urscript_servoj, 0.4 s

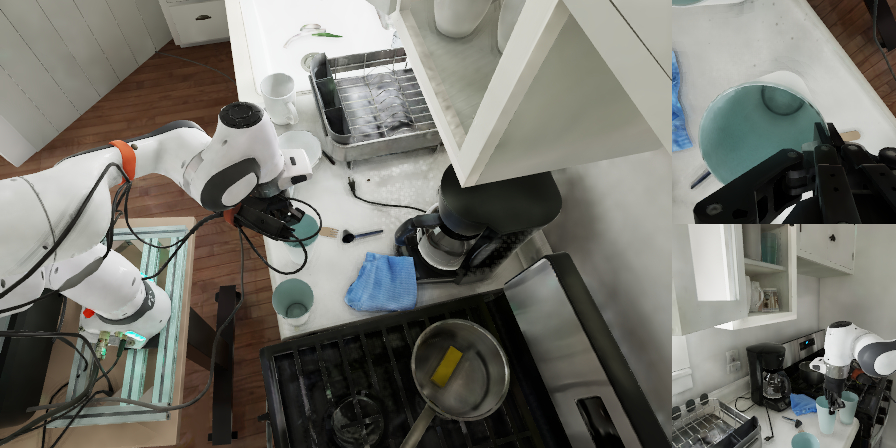R joints 59 -34 -38 -151 -32 122 -14, 380 114 148, 9 -7 -99, -84 52 -12, 3. Camera 457 -324 1017, 4 45 -89, 100 -7 1
servoj([1.0317, -0.5924, -0.6630, -2.6355, -0.5627, 2.1371, -0.2454])
rq_move(247)

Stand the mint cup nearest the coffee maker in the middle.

servoj([0.8988, -0.7165, -0.5982, -2.7561, -0.6139, 2.1183, -0.1362])
rq_move(255)
